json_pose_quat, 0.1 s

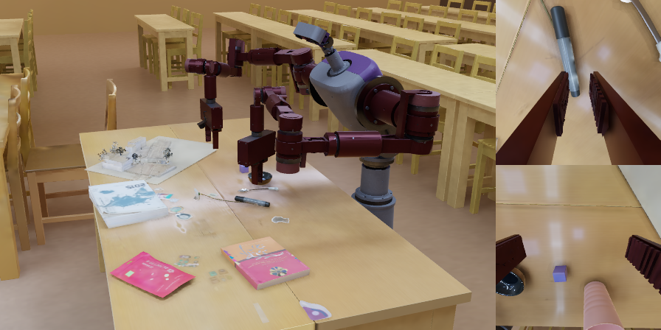R 383 -406 127, -1 0 -100, 0 -100 0, 92. L 326 -54 89, 0 0 -100, -84 -55 0, 18. Camera 987 1680 820, -32 -88 -34, -94 34 0
{"right": {"position": [0.383, -0.406, 0.127], "rotation": [0.001, -1.000, 0.002, 0.003], "gripper": 0.092}, "left": {"position": [0.326, -0.054, 0.089], "rotation": [0.001, -0.880, 0.475, 0.003], "gripper": 0.018}}

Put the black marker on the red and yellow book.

{"left": {"position": [0.330, -0.054, 0.077], "rotation": [0.000, -0.891, 0.455, 0.002], "gripper": 0.043}}
